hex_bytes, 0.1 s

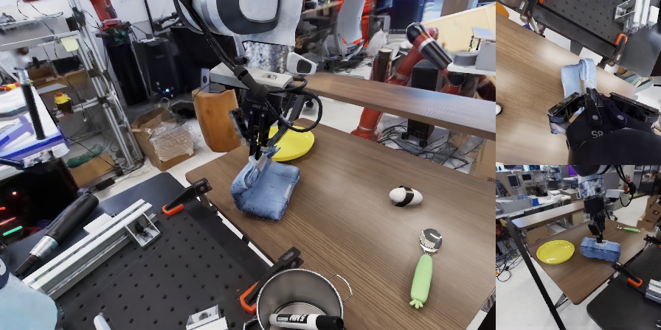R -29 306 514, -26 95 -16, -87 -16 47, 9. Camera 411, -8 54 84, 99 15 0

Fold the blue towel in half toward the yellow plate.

80678E80B70F7FC7BBFFF
